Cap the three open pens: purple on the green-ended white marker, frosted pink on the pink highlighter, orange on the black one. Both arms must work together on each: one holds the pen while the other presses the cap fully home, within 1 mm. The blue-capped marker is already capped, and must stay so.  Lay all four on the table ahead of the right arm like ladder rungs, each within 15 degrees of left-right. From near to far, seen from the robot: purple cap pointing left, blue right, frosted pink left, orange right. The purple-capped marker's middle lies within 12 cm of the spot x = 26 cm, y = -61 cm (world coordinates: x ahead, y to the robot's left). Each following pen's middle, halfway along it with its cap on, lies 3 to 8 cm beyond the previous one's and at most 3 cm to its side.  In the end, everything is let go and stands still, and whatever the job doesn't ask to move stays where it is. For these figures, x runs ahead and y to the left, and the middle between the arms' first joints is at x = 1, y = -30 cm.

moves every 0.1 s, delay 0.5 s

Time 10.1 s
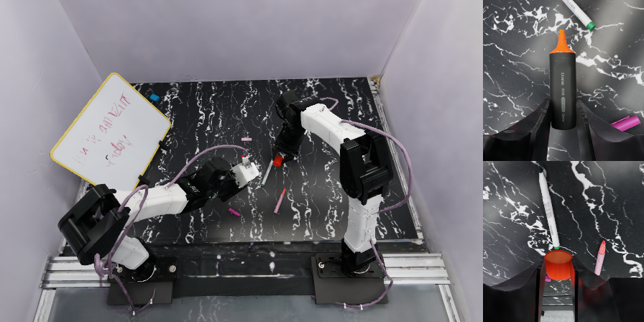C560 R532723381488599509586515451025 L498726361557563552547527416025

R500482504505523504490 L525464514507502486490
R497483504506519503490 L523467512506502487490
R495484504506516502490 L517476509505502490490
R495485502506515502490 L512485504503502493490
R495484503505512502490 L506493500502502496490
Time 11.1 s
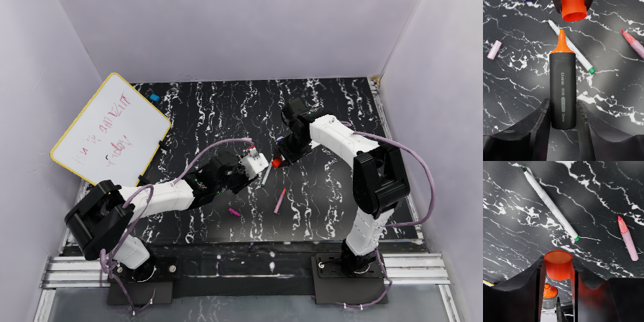C560 R531721378486598516556521420025 L507716365564552556550527418025

R502485505505503500490 L497503499
R501489504504502500490 L497503499
R501495503 L498503498
L498503498
L498503498
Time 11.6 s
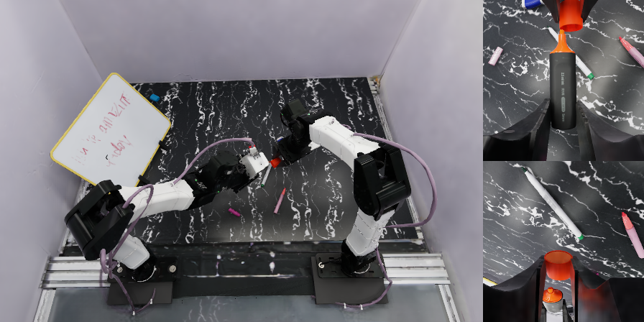C560 R530720378487598518551522417025 L508715365566550556550527417025

L497503499
L497503499
L497503499
R494498500500499499490 L498503498
R491497500501499498490 L498503499
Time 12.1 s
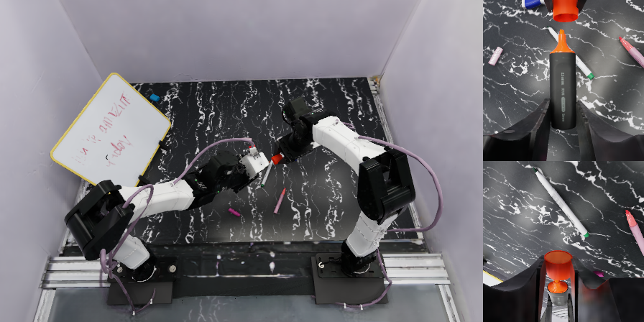C560 R531717379487597522549526417025 L508715365566550556550527417025

R490497499 L499502499
R494501498
R498504497
R498505496
R496505495
R494505494
R494505494
R497505496
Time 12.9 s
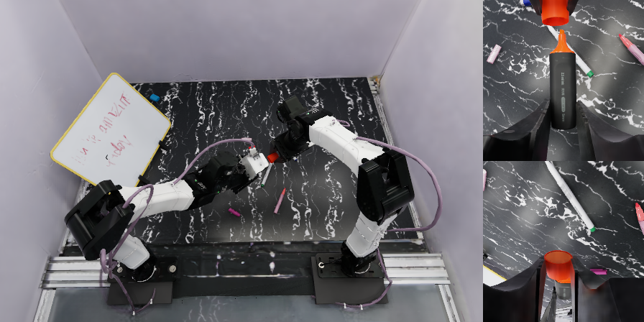C560 R528715379487596525551528418025 L507716365566551556550527417025

R499504497
R501504498
R502504499
R501504499 L501498501
R501504499
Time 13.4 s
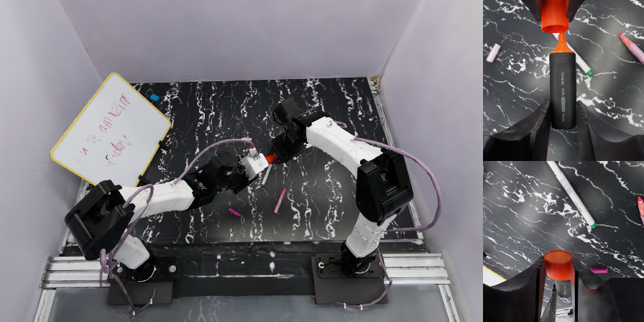C560 R525715378487596525551528418025 L507716365565551555549526417025

R501504499
R501504499
R501504499
R501503499 L501498501
R501502499 L501497501
R502502499 L501497501
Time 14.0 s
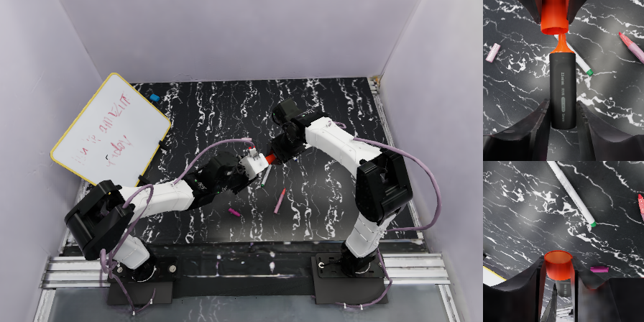C560 R525715378488596524550527418025 L507716365565552555549526417025

R501501499 L501497501
L502497502
L502497501
L501497501
L502497501
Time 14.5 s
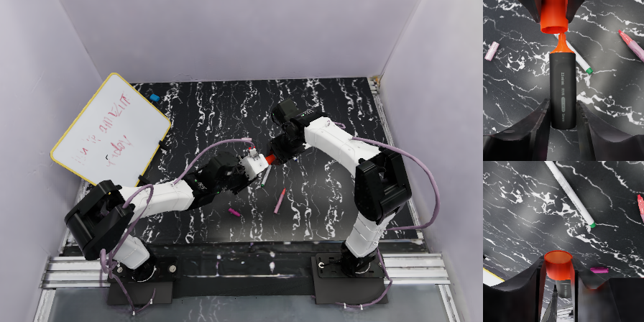C560 R525716378489596524550526417025 L507717365565552555549526417025

L501497502
L501497501
L501497501
R500503498 L502497501
R499506497 L501497501
R498509496 L501497502
R497511495 L501497501
R497512494 L502497501
R498510495 L502496501
R498508496 L502495502
R499507496 L503494503
R499507496 L503494503
R499507496 L503494502
R499506496 L503494503
R500505497 L504493503
R501503497 L504493504502500497490
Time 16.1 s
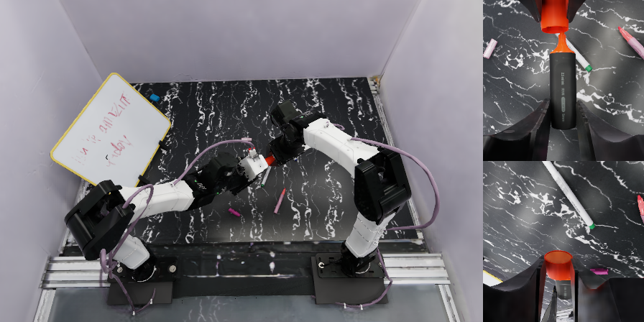C560 R525717377489596524550526417025 L506718364565553555549526417025

R501502497 L504492503502500497490
R501501497 L504492504502500497490
R501500497 L504493503502500497490
R501500497 L504493503502500497490
R500500497 L504493503
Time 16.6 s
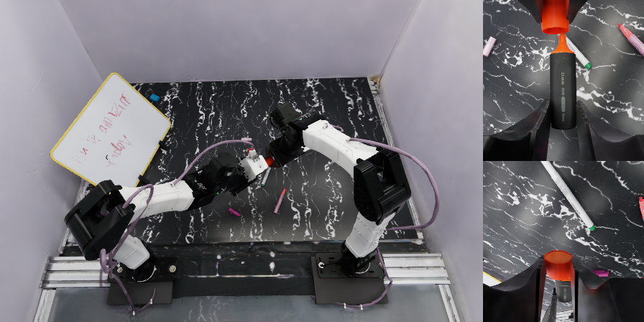C560 R524718377488596524549527417025 L506718364564554554549526417025

R500500497 L503494503
R499499497 L503495502
R499499497 L503495502
R499499497 L502496502
R498499497 L502496502
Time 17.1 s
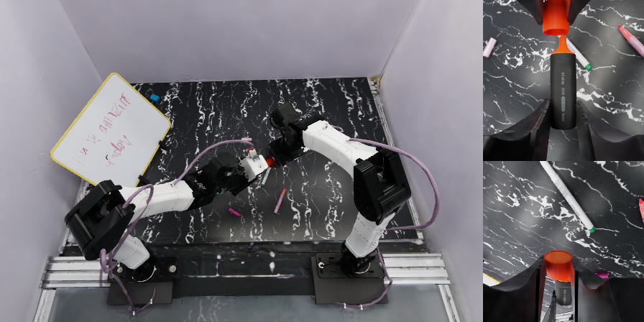C560 R524719377489596525549527417025 L506718364564554555549526417025

R499499497 L502496502
R499499497 L502496502
R499499497 L502497502
R499499497 L502496502
R499499498 L502496502
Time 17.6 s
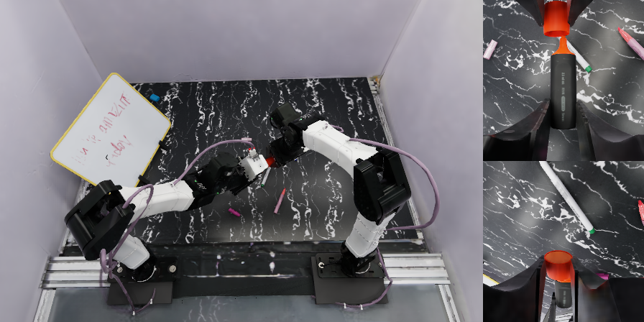C560 R525719377490596525550527417025 L507717364565553555549526417025

R499500498 L502497501
R499500498 L501497501
R498500498 L501497501
R498500498 L502497501
R498500499 L502497501
L501497501
L501497501
L501497501
L501497501
R498502497497500504490 L501497501
R498505496495500508490 L501497501
R500506497494501508490 L501498501
R503505503498502505490
R501502506500501503490 L499502499
R499499508503501503490 L498504497
R499499509503501502490 L498505497
R499499509503501502490 L498504497
R499498509503501502490 L498504498
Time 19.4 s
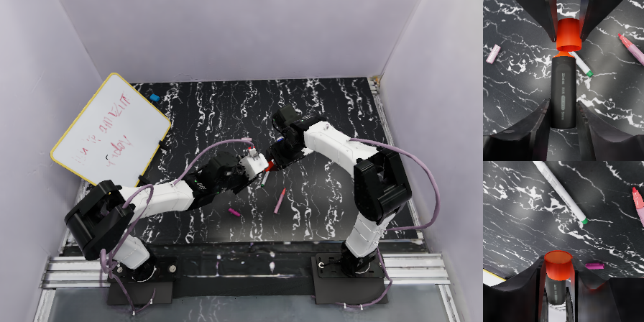C560 R524720374484597517549523416025 L507716365566550556550527417025

R499499509503501502490 L498504498
R499499508503501501490 L498504497
R499499508503500501490 L498504497
R499499508503500500490 L498504497
R499499507503500500490 L498504497
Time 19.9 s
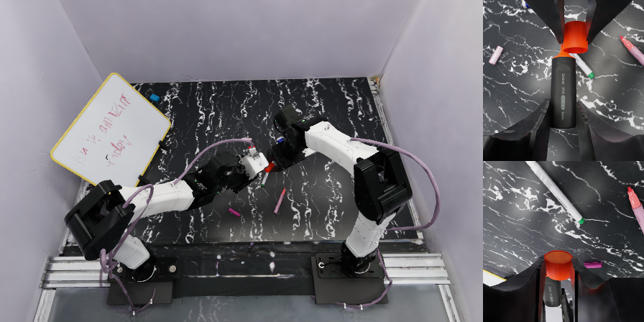C560 R525721373483597516548522415025 L507716365566550556550527418025

R500499507 L498504497
R500499507 L499504497
R500499506 L499505497
R500499505 L499505497
R501500504 L499505497
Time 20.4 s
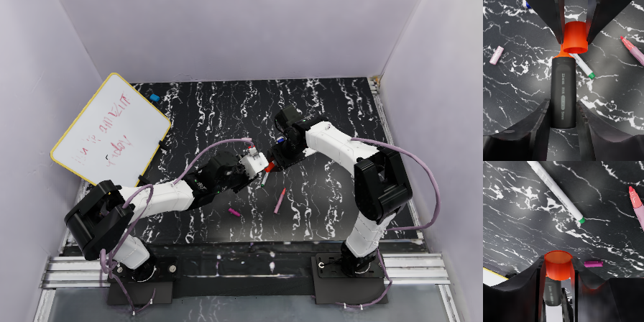C560 R524720373482597516548523415025 L507715365566550557550527418025

R501500504 L499505497
R501500504 L499505497
R501500503 L498505498
R500499503 L498504498
R501499503 L499504498
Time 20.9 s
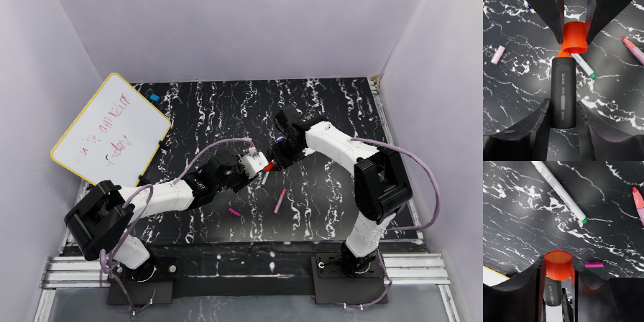C560 R524720374481597516548524416025 L507715366565550557551527418025

R501499503 L499504497
R501499503 L499504497
R500499502 L499504498
R500498502 L499504498
R500498502 L499504498
R501498503 L499504498
R501498503 L499503498
R501498502 L499503498
R500499502 L499503498
L499503498
L499503498
L499502499
L499502500
R500501497 L498501501
R501501495 L498501502
R501501495 L498501502
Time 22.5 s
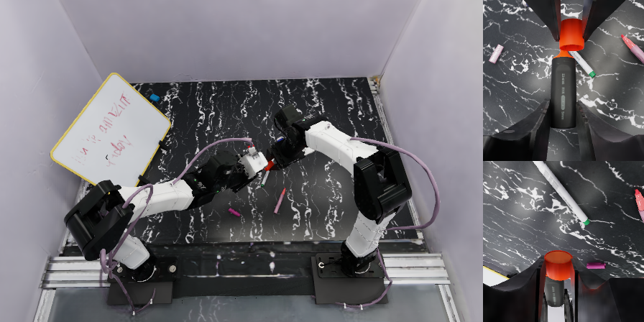C560 R524720375481597518548525416025 L507716365566551556550526417025

R501501496 L498501502
R507499499499500499490 L498501502
R511497502500500498490 L498501502
R513496504501500497490 L498501502
R515494505501500496490 L498501502501499499490
R515494506502499496490 L497501502502500498490
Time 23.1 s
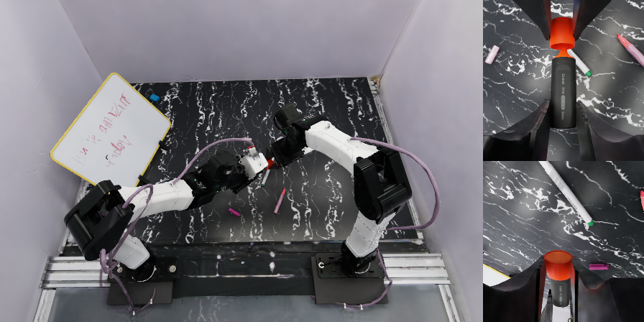C560 R524720376481596519548526416025 L507716365567551555549526417025

R515493505502499496490 L497502501502500497490
R515495504501499496490 L496504499502501496490
R513495502501499496490 L497505498502501497490
R511494502501498497490 L497505498504503493490
R510495501501498497490 L497504498506505489490
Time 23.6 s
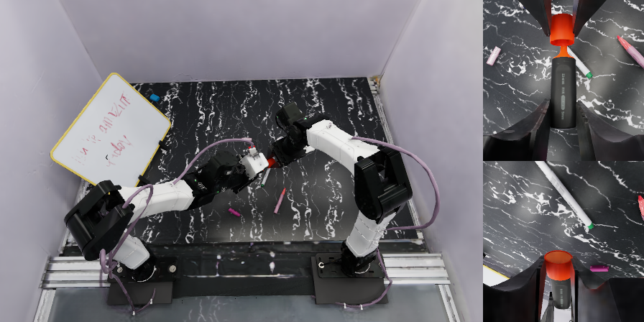C560 R525719377482596520547526416025 L508715365567550555549526417025

R509496500500498498490 L497504498507506486490
R508496500 L498500499509506484490
R506496499 L502495501507505487490
R505496499 L503497501505504492490
R505496499 L502501501502503497490
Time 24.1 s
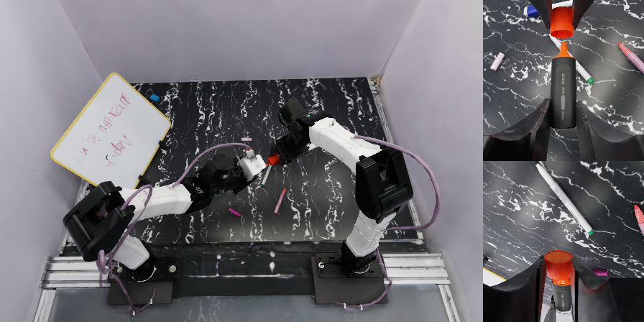C560 R528718379485596522548526416025 L508715365570543557550527418025

R505497499 L499507500
R504497500 L497513499498501502490
R502498499 L496516499497501503490
R500498500 L496516499497501503490
R500498500 L497512499497501503490
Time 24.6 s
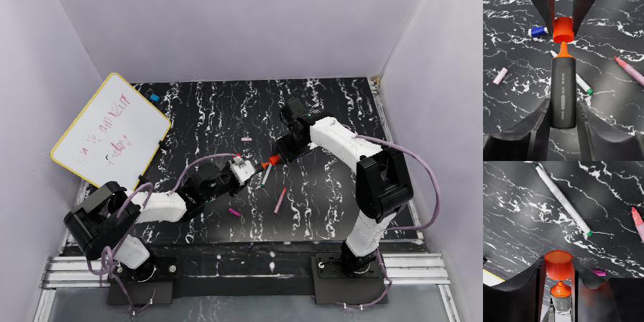C560 R529718379486597521549526417025 L508712365578524557551527418025

R499498500 L499506499
R499498500
R499498500
R499498501
R499498500
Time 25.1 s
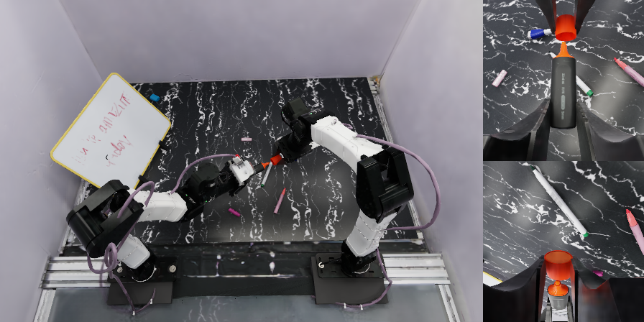C560 R530718379486597521550525417025 L507715365579526556550526417025

R499498500
hold
hold
hold
L500498501
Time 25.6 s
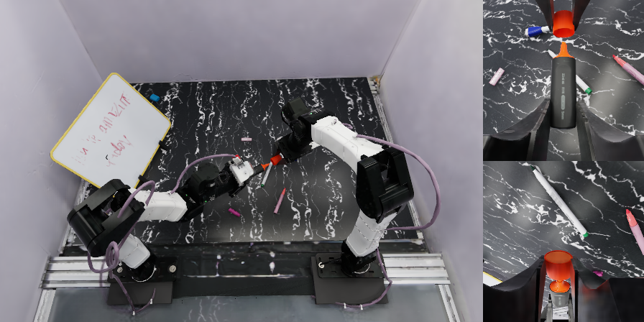C560 R530718379486597521550525417025 L507716364579527555549526417025

L500497501
L501497501
R498503499 L501497501
R497505497499501500490 L501497501
R496507495498502500490 L501497501
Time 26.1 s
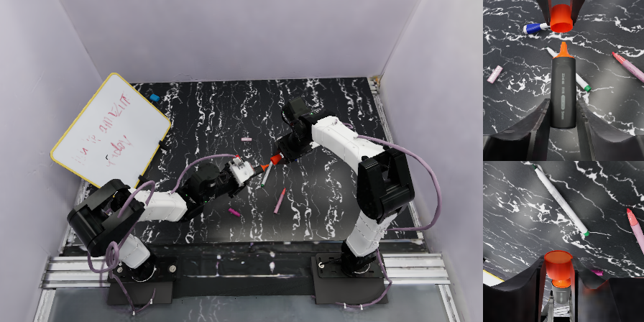C560 R530717379486597521550525417025 L507717364579528555549526417025

R496508495498502500490 L501497501
R494508494 L501497501
R494507494 L501497501
R496507495 L501497501
R498508496 L501497501
R500507497 L501497501
R500507497 L501497501
R500508497 L501497501
R500508497 L501497500
